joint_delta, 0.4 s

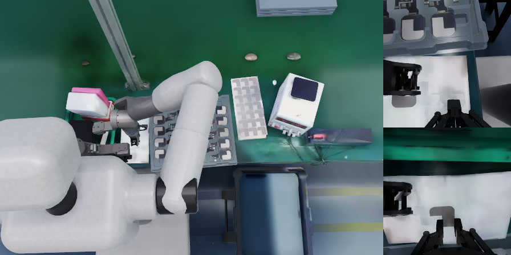R joints 84 16 -129 -103 83 52 -9, 260 -55 21, 0 0 -100, 100 -2 0, 16. L joints 4 33 49 -113 16 35 -46, 186 -25 12, 0 -62 -78, -100 0 0, 0. Camera -51 -267 1243, 27 0 -96, -3 -100 -1

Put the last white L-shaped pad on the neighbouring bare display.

R557530508432533520485494
